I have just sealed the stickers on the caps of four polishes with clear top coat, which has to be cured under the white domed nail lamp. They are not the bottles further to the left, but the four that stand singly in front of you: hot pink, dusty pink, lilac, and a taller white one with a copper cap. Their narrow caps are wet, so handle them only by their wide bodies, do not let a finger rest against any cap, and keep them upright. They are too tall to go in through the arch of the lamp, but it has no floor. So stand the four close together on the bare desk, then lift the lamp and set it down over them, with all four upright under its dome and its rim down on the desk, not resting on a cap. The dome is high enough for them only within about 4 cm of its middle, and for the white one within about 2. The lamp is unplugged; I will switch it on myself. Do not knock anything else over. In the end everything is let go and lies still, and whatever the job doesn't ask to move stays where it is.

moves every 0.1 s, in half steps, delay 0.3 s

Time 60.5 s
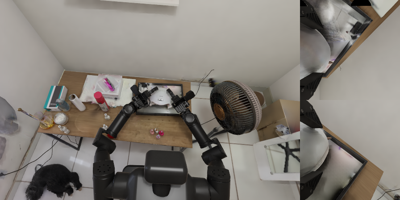C563 R549773405479562575556571457108e601738280 L518773411547563563568429520108e441736295

R450454437503490508500 L539456420501508492500
R450452433503490508500 L536454416503508492500
R451458429502490506500 L534460410501508492500
R453464427502492506500 L534464410501508492500
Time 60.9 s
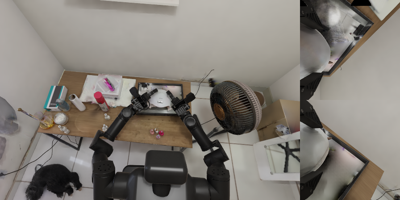C563 R548768397478562575556571458107e604739275 L516768402546562563568429521108e437739289

R455468425504492506500 L532470408501508492500
R453472425503490508500 L530474408501508492500
R455480423503490508500 L530478408501508492500
R457484423502490506500e501518448 L530482406501508492500e490522443
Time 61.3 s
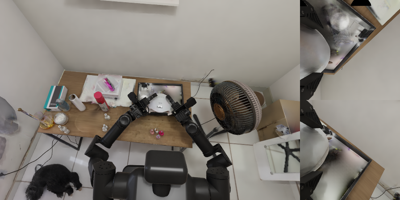C563 R546763384478562575557571458107e607742267 L514763389545562564567429522108e431743280

R457488421502490506500e497518448 L528486406501508492500e490522439
R457488421501492508500 L524488407501508492500
R457490419501492508500 L524490407498506494500
R457490419502492506500 L522490407498506494500
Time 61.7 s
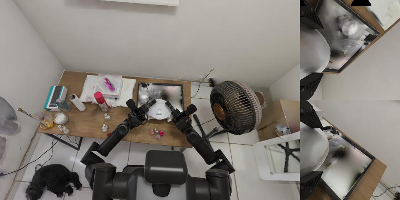C563 R544761370476562575558571460107e610744258 L512761374544562565567429522108e426745269

R457492419500490506500 L522492407498506494500
R457494419499490508500 L520492409498506494500
R461504423501492508500 L522504413501506492500
R461516427501492508500 L521516417501506492500
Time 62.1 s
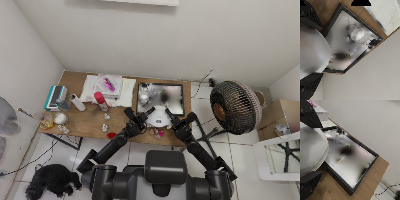C563 R542761356475562575558571460107e612745248 L510761360543562566567429524108e421746258

R462532441500492506500 L525532431496506494500
R465542458500492506500 L527540448496508494500
R468546474499494508500 L530546464499508492500
R469546480497494508500 L532546472499508492500e512508471
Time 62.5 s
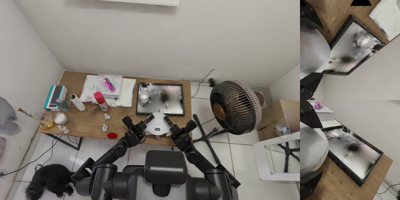C563 R540765345474561575558572462107e614745238 L508766348542562567566429524108e418746247

R469526484498494506500 L532526476498508494500e515510481
R469518488500494506500e483508483 L533518480498508494500
R468516492501494508500e483508483 L533516484499506492500
R469518490499494508500 L533518480499506492500
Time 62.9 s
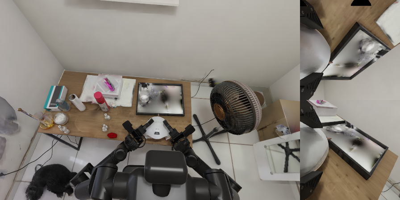C563 R540775342474562574558571461107e614744233 L508775346542562566566429524108e417746242

R470512492500494506500 L535510480499508492500
R468504492502494506500 L535504480499508492500
R469502490502494506500 L533502482499508492500
R469502490499494508500 L533502482499508492500
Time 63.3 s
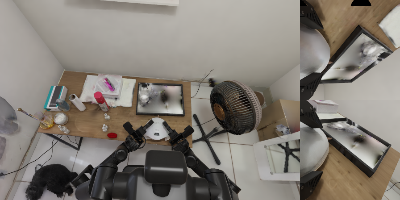C563 R540779342474562574558571461107e613745232 L508779346542562566566429524108e418746241

R469502490499496508500 L533502480498506494500
R469504490501496508500 L535502480498506494500
R469504490501494508500 L535504480499508492500
R469500490500494506500 L535500480499508492500
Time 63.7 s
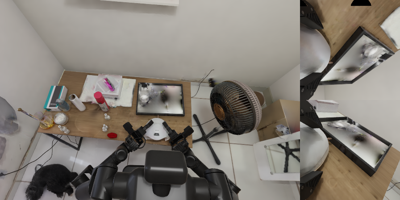C563 R540782343474562574558571461107e613745231 L508782346542562566566429524108e419746240

R469494490500494506500 L533494480499508492500
R467492490500494506500 L533492480501506492500
R467492490501494508500 L533492482501506492500
R467490490501494508500 L533490482499508492500
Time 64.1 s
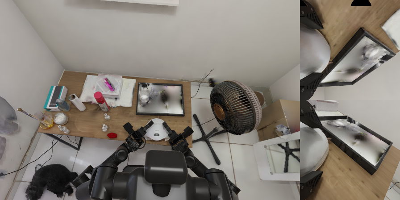C563 R540783343474562574558571461107e612745231 L508784346542562566566429524108e419747240

R468490492502494506500 L535490482499508492500
R468488492500494506500 L535488482499508492500
R468490492500494506500 L535488482501508492500
R468488492501494508500 L535488484500508494500
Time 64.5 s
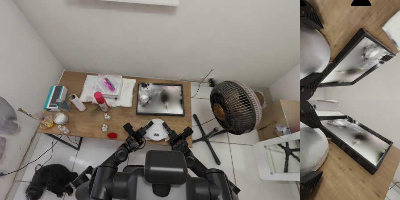C563 R540784342474561574558572461107e612745231 L508784346542562566566429524108e419747240

R468488492501494508500 L533488484500506494500
R469490490501494508500 L535488482499506492500
R469490490500494506500 L535490480499508492500
R470490492500494506500 L535490480499508492500
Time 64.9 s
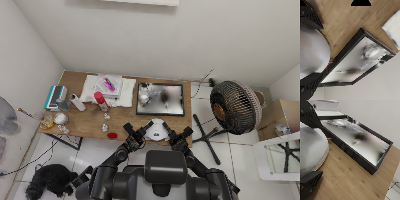C563 R539784343473562574558572461107e612745231 L508784346542562566566429524108e419747240

R468488492501494508500 L535488482499508492500
R468488492501494508500 L535488482499508492500
R468488492501494508500 L535488482499508492500
R468488492501494508500 L533490482501508492500
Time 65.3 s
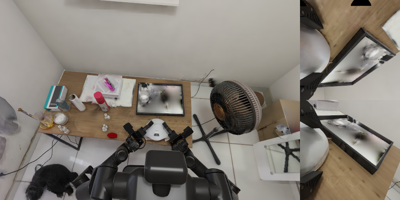C563 R540784342474562574558571461107e612745231 L508784346542562566566429524108e419747240

R468488492501494508500 L533490482501508492500
R468488492502494506500 L533490480499508492500
R468488492502494506500 L533488482498506494500
R468488492501494508500 L533488482498506494500
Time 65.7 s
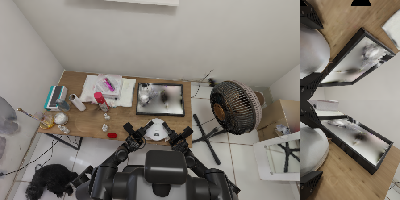C563 R540784342473562574558571461107e612745231 L508784346542562566566429524108e419747240

R468488492499496508500 L535486482501508492500
R468488492501496508500 L535486482501508492500
R468488492501494508500 L535488482501508492500
R468488492501494508500 L535488482501508492500
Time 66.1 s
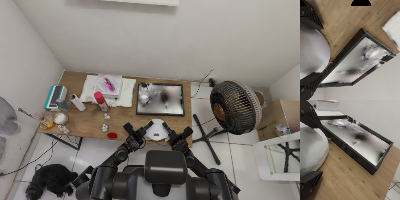C563 R540784342474562574558571461107e612745231 L508784346542562566566429525108e419747240

R468488492502494506500 L535488482501508492500
R468488492502494506500 L533488482499508492500
R466488492499494508500 L533488482499508492500
R466490492499494508500 L533488482498506494500
